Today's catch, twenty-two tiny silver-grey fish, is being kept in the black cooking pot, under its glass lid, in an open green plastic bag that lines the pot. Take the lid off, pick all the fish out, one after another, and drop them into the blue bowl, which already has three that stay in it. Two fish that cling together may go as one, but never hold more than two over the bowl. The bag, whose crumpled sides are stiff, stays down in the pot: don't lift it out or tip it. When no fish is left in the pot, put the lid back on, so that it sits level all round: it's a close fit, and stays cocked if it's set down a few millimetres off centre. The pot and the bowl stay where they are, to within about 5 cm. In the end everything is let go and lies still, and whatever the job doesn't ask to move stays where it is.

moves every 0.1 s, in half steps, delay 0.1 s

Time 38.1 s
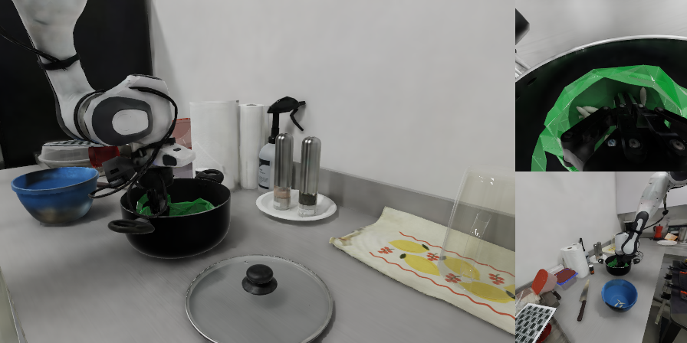C517 R442591417500600500453500588007e396437361

R500456500500502500493
R499422510500502502493
R500390520
R495360531
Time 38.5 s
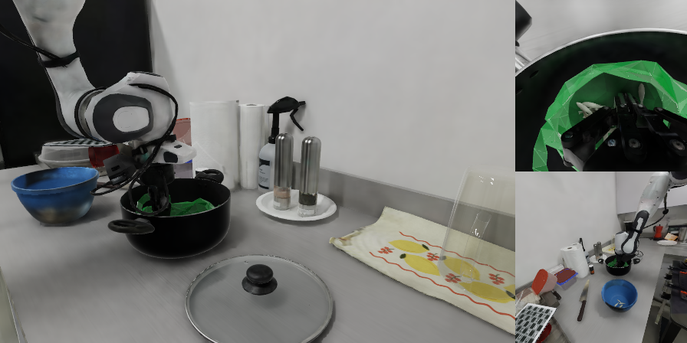C517 R444587419501600500452500588007e394435360

R490342539
R484346540
R482356536
R478400521498504504493
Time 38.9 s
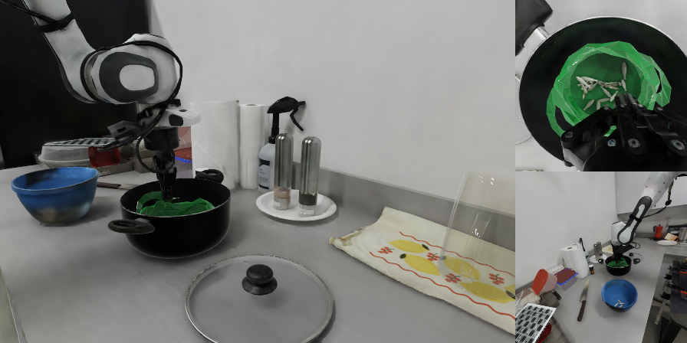C517 R446570424502600500451501587007e390428356

R477440509499504506493
R476472499499504506493
R477486496499506506493
R479488496499506506493
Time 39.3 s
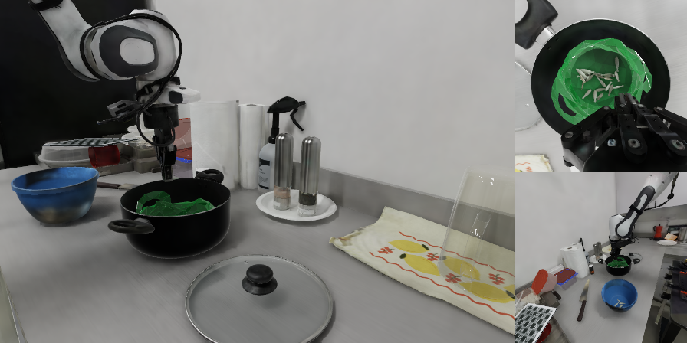C517 R446561427502600500451501587007e386424353

R479488496499506506493
R482488498498504504493
R486486500
R492488499
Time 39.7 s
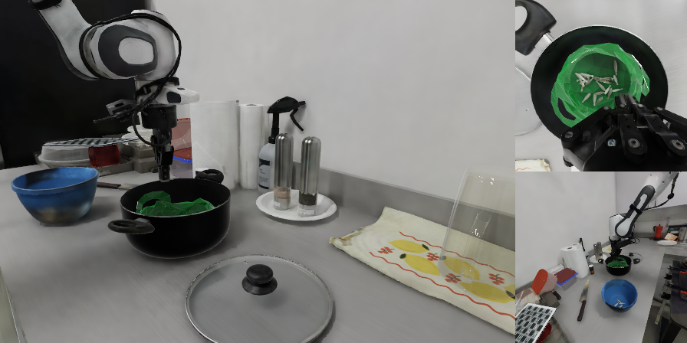C517 R444561427500600499453501588007e386424353

R496492496
R500496496
R500502496
R500504496
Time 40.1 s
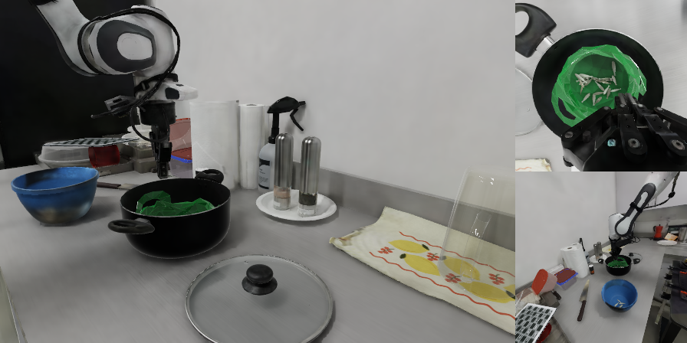C517 R443559427500600499453501588007e385423352

R500504498
hold
hold
R504500502
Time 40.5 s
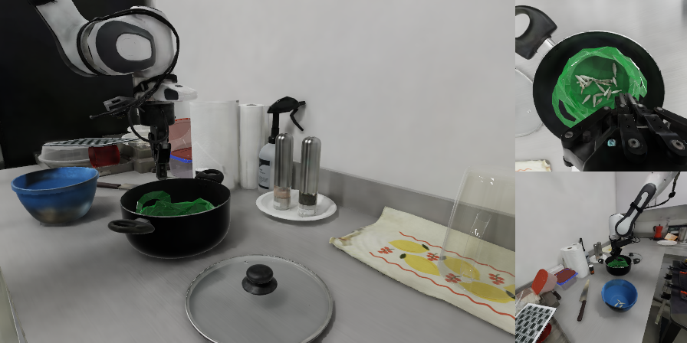C517 R443560426500600499453501588007e385423352

R504500502
R504500502
R504500502
R479500506502504500493
R453500513502508500493
R428500518502510500493
R408498522502512500493
R400498523502512500493
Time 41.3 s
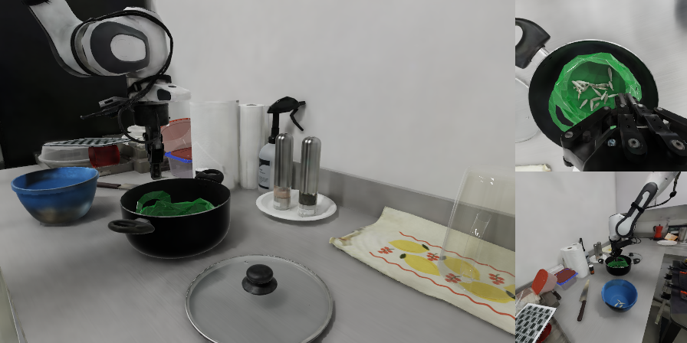C517 R435560428499600499457501590007e383422353

R400496521502514500493
R401496519502514498493
R405496516502514498493
R405496516502514498493
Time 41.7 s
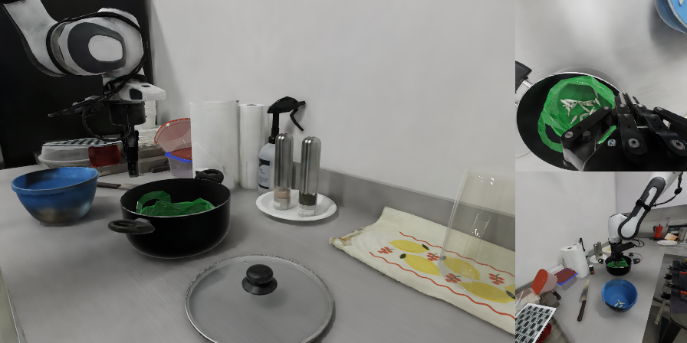C517 R421560432499600499464501593006e377420353

R407496516502514498493
R407496518502514498493
R409496518502514498493
R409496518500512498493
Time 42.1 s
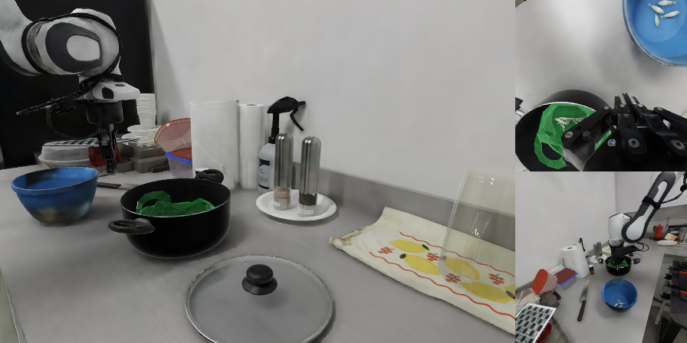C517 R407560435499600499471500596006e372418353

R409498518500512498493
R409498518502512498493
R411500518502512498494
R413508518502512498494
